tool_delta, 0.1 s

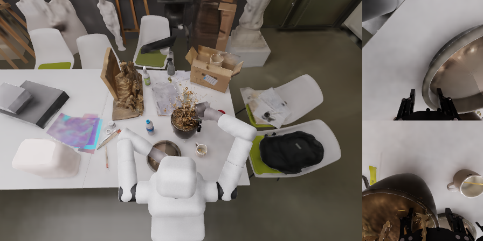R 131 1145 597, -5 100 4, 28 5 -96, 66. L -13 1295 338, 4 96 26, -79 -13 60, 45. Camera 1343, 1 87 49, 100 -1 0

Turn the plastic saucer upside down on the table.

R500500500500500500499 L506502516499500501499
